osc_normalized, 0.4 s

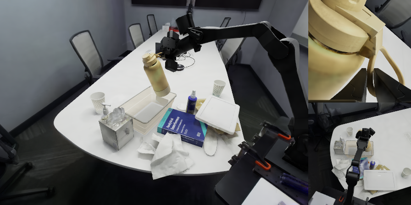R 628 55 359, 84 11 -54, 51 -50 70, 5. Camera 70 572 602, 63 -53 -57, -63 -77 3

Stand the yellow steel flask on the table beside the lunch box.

[0.003, -0.099, 0.046, 0.002, 0.000, -0.066, 1.00]
